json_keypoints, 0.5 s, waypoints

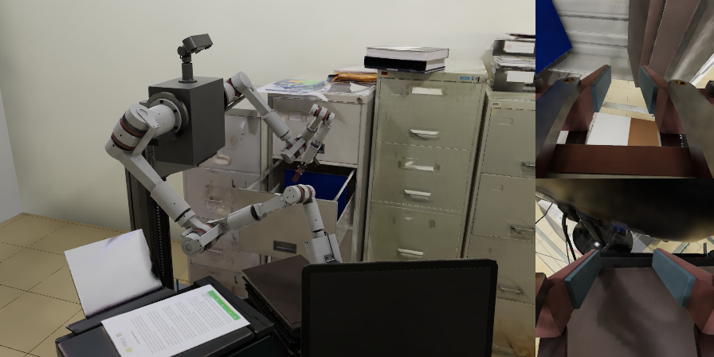R 693 -489 230, 41 -36 -84, -67 -74 0, 56. L 333 305 285, -46 14 -88, -1 -99 -15, 32. Camera 902 -1615 1007, -32 88 -34, 94 34 0
{"right": {"points": [644.2, -445.6, 330.7, 718.4, -460.8, 230.1, 667.4, -517.6, 230.0]}, "left": {"points": [388.3, 288.8, 390.2, 332.6, 279.2, 281.1, 333.2, 331.0, 288.9]}}

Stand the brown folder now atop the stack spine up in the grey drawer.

{"right": {"points": [624.0, -427.0, 330.6, 696.2, -440.8, 228.4, 645.4, -497.9, 228.8]}, "left": {"points": [388.3, 288.9, 390.2, 332.6, 278.8, 281.1, 333.2, 331.4, 288.9]}}
